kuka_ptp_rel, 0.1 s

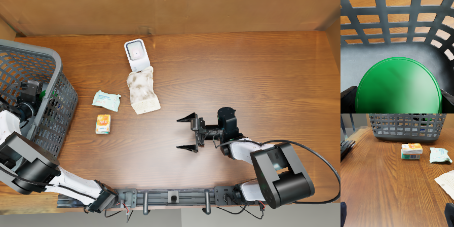R joints 15 93 21 39 -69 -31, 227 -22 112, 4 98 -18, 100 -4 -2, 97. L joints 48 114 80 -31 39 53, 385 506 109, 69 -17 -71, -24 -97 0, 67. Camera 52 18 902, 31 -1 -95, -2 -100 0

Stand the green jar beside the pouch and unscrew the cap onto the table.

R: GRIP(97.5)
L: PTP_REL {A1 -0.18, A2 0.12, A3 1.53, A4 -1.57, A5 -0.27, A6 0.09}
L: GRIP(61.6)
